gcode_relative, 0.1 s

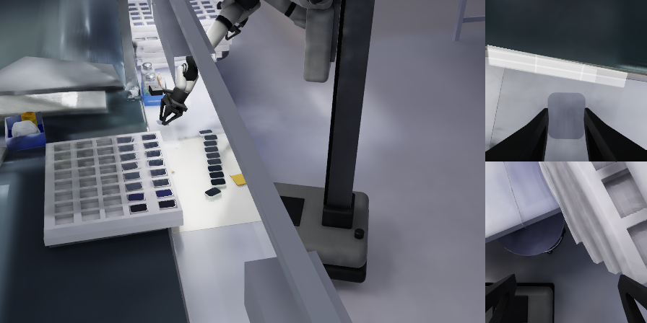R 433 -307 145, 50 -1 -86, 0 -100 2, 89. L 538 325 46, 49 28 -82, 55 -83 5, 31. Base. Camera -113 2150 1079, 17 -83 -53, -98 -20 0

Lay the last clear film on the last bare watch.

T2 G91 G1 X-9.9 Y6.7 Z-0.6 A-0.4 B0.7 C0.7 S28.4
